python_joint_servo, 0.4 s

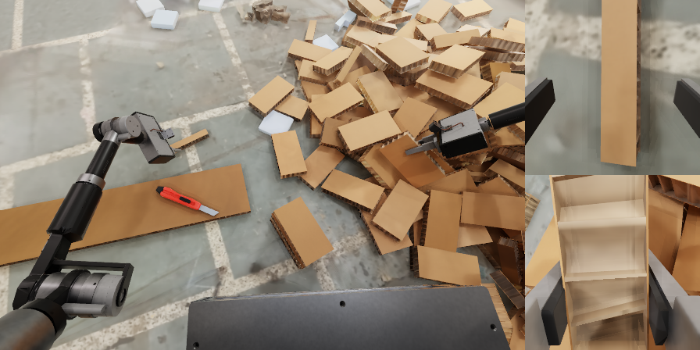R joints 139 -57 -130 -49 91 82 -52, 568 -337 192, 5 66 -75, 76 -51 -40, 26. L joints -117 -85 98 -51 -24 52 69, 699 419 66, 43 -24 -87, -84 -45 -29, 62. Camera 230 137 822, 40 -4 -92, -5 -100 2
right.servo_j([2.432, -0.993, -2.264, -0.847, 1.588, 1.428, -0.908])
right.gripper.move(0.026)
left.servo_j([-2.040, -1.485, 1.714, -0.897, -0.415, 0.908, 1.202])
left.gripper.move(0.062)

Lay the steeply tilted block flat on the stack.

right.servo_j([2.444, -0.970, -2.252, -0.906, 1.588, 1.454, -0.855])
right.gripper.move(0.020)
left.gripper.move(0.061)
